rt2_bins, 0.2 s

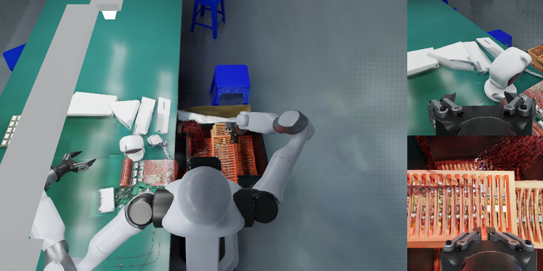R 490 -187 -72, 3 15 -99, 100 1 3, 10. L 289 565 209, 70 -40 -59, -47 -88 3, 90. Camera -143 10 1265, 46 -1 -89, -1 -100 1

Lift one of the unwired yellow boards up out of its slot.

0 131 130 128 128 128 128 228 128 128 128 128 128 128 0
